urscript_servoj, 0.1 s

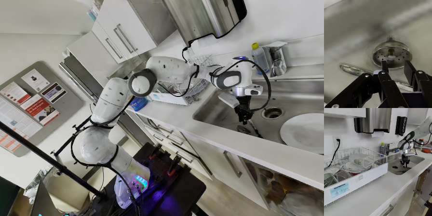R joints -13 62 -14 -73 15 115 -5, 590 -250 -48, -31 14 -94, 44 90 -1, 31. Camera 82 -744 615, 31 85 -43, 66 -51 -55
servoj([-0.2203, 1.0905, -0.2491, -1.2788, 0.2594, 2.0086, -0.0898])
rq_move(165)

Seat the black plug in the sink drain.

servoj([-0.2359, 1.1211, -0.2414, -1.2168, 0.2717, 1.9648, -0.0729])
rq_move(162)
